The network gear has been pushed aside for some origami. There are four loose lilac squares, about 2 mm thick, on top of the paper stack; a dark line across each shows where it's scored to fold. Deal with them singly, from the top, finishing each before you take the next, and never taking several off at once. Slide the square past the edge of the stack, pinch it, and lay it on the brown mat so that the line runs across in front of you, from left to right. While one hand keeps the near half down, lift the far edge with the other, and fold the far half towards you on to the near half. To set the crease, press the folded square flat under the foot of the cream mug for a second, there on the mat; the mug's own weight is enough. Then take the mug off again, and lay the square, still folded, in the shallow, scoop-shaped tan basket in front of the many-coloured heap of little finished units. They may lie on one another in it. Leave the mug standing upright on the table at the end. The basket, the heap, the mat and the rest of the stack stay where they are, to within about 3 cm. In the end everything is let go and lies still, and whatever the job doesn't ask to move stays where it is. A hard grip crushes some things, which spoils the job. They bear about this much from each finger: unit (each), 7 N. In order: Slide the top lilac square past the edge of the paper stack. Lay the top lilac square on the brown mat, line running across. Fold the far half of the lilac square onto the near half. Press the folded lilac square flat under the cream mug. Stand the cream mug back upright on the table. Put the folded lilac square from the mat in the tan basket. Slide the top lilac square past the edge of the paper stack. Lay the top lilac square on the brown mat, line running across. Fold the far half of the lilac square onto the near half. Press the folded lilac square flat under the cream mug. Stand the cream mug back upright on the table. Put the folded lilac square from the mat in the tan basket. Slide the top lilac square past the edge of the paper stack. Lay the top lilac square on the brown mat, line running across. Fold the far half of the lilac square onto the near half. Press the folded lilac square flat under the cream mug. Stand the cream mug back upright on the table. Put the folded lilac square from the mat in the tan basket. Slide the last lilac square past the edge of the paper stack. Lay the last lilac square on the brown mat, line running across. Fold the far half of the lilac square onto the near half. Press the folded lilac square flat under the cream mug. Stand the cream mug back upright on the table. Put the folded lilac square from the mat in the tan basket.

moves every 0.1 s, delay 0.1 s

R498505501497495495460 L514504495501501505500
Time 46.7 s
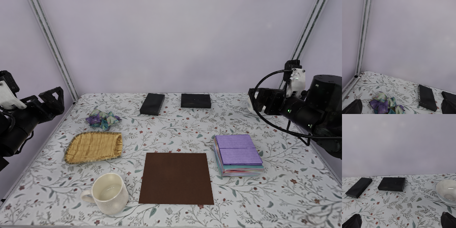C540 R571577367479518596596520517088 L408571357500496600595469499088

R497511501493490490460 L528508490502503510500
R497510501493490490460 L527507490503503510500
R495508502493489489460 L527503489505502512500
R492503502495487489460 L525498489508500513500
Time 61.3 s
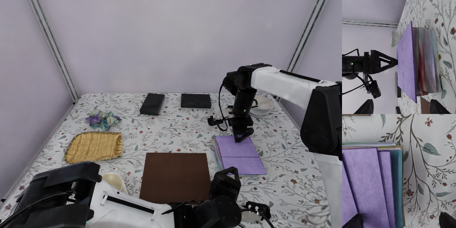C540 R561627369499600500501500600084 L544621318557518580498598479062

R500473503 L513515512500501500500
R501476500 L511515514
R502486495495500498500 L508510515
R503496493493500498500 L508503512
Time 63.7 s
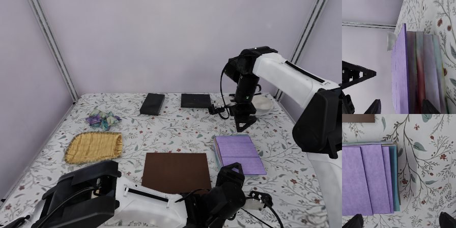C540 R560615371499600500501500600084 L551626327558519579497598479043

hold
hold
hold
hold
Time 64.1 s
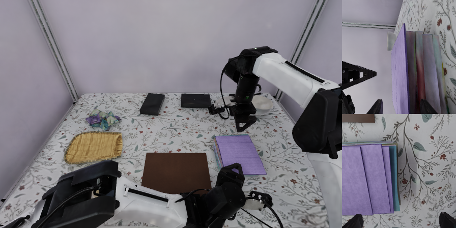C540 R560615371499600500501500600084 L551626327558519579497598479040

hold
L500499499500500499495
L500499499500500499495
L500499499500500499495
L501499499500500499495
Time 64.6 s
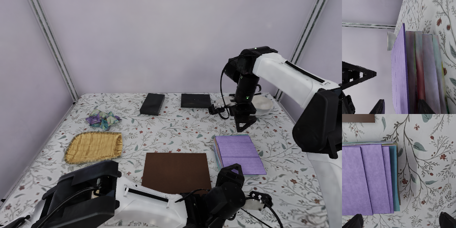C540 R560615371499600500501500600084 L551626327558519579496598479035

L500499499500500499495
L500500499500500499495
L500500499499500499495
L500500499499500499495
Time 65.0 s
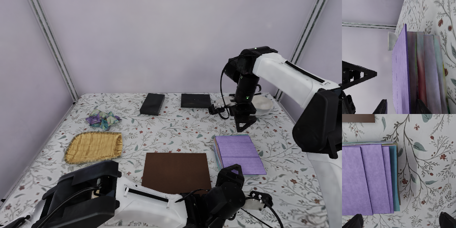C540 R560615371499600500501500600084 L552626327558518580497598479029

L500501499499500500495
L500501499499500500495
L500501499499500500495
L500501499500500500495
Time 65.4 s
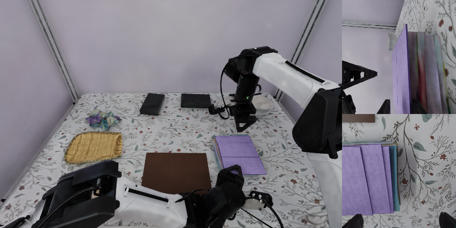C540 R560615371499600500501500600084 L552626327558518580498598479022

L500501500500500500495
L500501500500500500495
hold
hold
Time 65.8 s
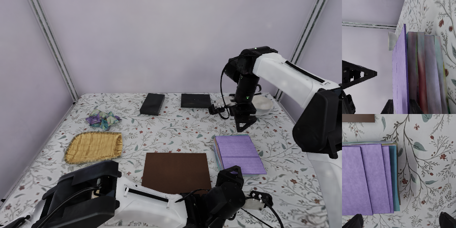C540 R560615371499600500501500600084 L552626327558518580498598479015

hold
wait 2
L500501500500500500495
L500500500500500500495
L500500500500500500495
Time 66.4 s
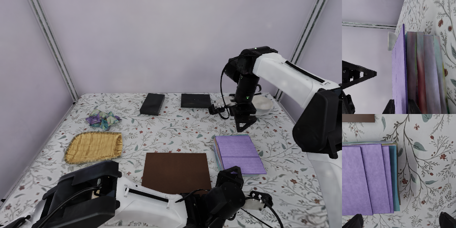C540 R560615371499600500501500600084 L552626327558518580498598479012

L500499500500500500495
L500499500500500500495
L500499500500500500495
hold
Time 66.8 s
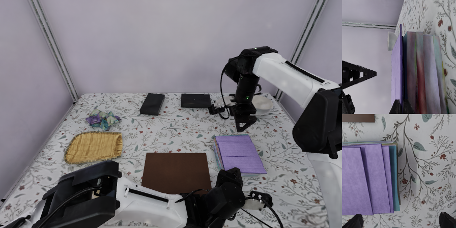C540 R560615371499600500501500600084 L552626327558518580498598479001

hold
hold
hold
L500500500500500500509
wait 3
R500499499500500500495 L497490498
R500499499500500500495 L494480497
R500499500500500500495 L490467494
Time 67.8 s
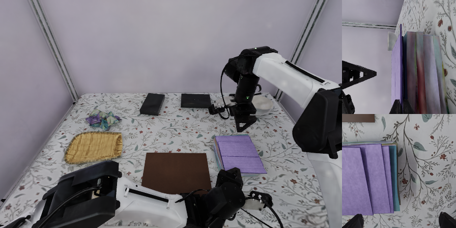C540 R560615371499600500501500600082 L552626327558518580498598479001

R500499500500500500495 L485453493
R500499500500500500495 L487451495
R500499500500500500495 L478450495
R500499500500500500495 L468459496499500499500
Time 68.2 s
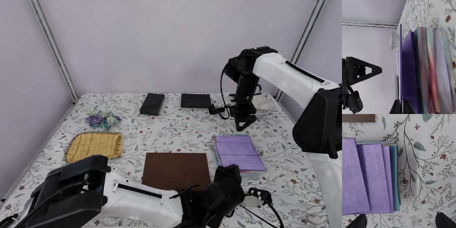C540 R560615371499600500501500600076 L549619327558519579497598479001

R500499500500500500495 L461470496
R494499493502503503495 L458473499
R488499485504505507495 L457475501498500497500
R482498479506508510495 L453480503498500497500
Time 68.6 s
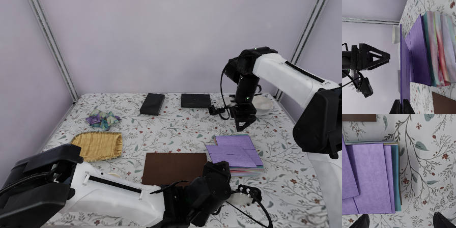C540 R561617369499600498502502600069 L538614325557522579494597477001

R481490490509508511495 L467480504498500495500
R475487495512509513495 L466479507499499494500
R470492492511509514495 L464480508499499493500
R468499482508510515495 L453485507499499495500
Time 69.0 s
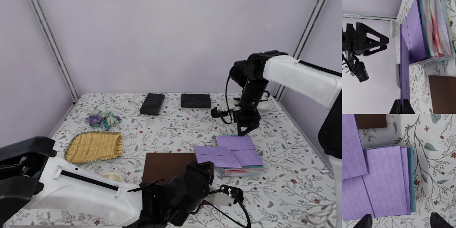C540 R560616362493600502509499600063 L527614324557525578493597475001

R471497489508508513495 L465482507499499494500
R470493492510509514495 L468485506498500493500
R470493491510510515495 L469493505496500493500
R469497484509512516495 L459504505495500495500
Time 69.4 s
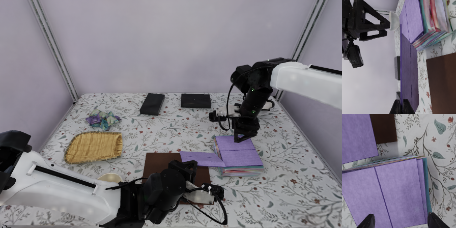C540 R555616355484599507517496598057 L516614325557526578493596473001

R472495490508509514495 L469500505496499495500
R470493492509509515495 L473501505496499494500
R470493491510510516495 L475505503495500493500
R469497483509511517495 L468513502494500494500
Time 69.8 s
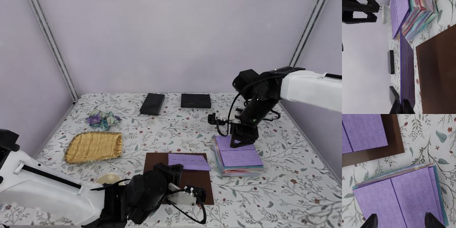C540 R551616349476596513526493596050 L506620326557530577493594468001

R464494478510513519495 L471521499491499495500
R460491478512515522495 L478522495489499494500
R465492486510512519495 L488512495491500493500
R465494486510514521495 L493515493491499494500
